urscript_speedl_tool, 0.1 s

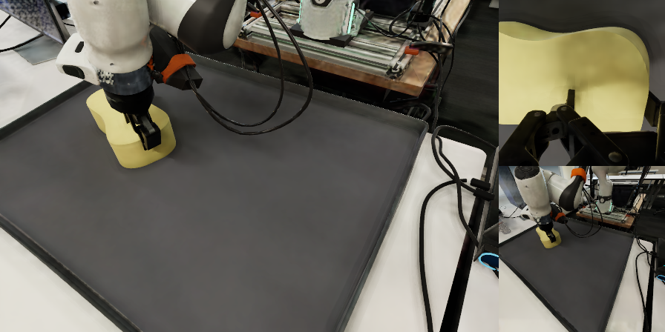R -239 408 489, -22 93 29, 56 36 -74, 66. Camera 465, -4 72 69, 100 6 0

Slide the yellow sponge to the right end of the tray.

speedl(in_tool([-0.070, -0.159, 0.057, 0.01, 0.01, 0.11]), a=5)
rq_move(66)
